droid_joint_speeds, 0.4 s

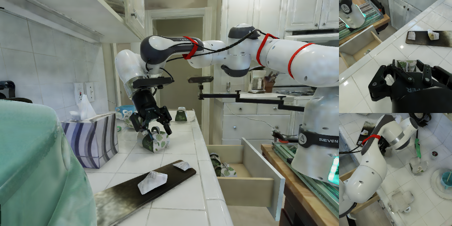R joints -65 72 81 -100 -40 88 70, 517 38 257, -46 37 -80, 66 75 -3, 75. Camera 428 550 450, 11 -97 -21, -99 -11 -2

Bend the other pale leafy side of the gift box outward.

[-0.13, -0.12, 0.08, -0.30, -0.19, 0.22, 0.13, 0.47]
